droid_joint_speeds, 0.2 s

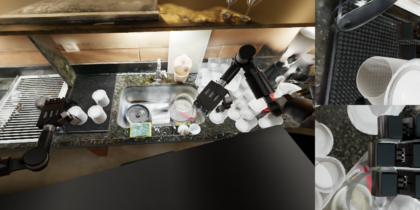R joints 124 -37 -98 -69 -71 -119 94, 344 -420 84, 11 -41 -91, -19 -90 38, 0, tips -114 -76 121, -84 -79 106, -55 -88 105, -34 -107 99. L joints -113 -30 -8 105 59 -78 60, 518 352 61, -1 -14 -99, 83 55 -8, 56, tips -107 55 138, -133 142 133, -94 145 134, -66 157 127. Torso joints 120. Base. Head -14 57. Camera 40 -17 767, 53 -13 -84, -24 -97 0

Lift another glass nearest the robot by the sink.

[0.28, -0.15, -0.07, -0.28, 0.05, 0.17, 0.63, 1.00, 0.000, 0.000, 0.000, 0.000, 0.000, 0.000, 0.000, 0.000, 0.000, 0.000, 0.000, 0.000, 0.00, 0.00, 0.00, 0.00, 0.00, 0.00, 0.00, 0.52, 0.000, 0.000, 0.000, 0.000, 0.000, 0.000, 0.000, 0.000, 0.000, 0.000, 0.000, 0.000, 0.000, 0.000, 0.000, 0.00, 0.00, 0.00]
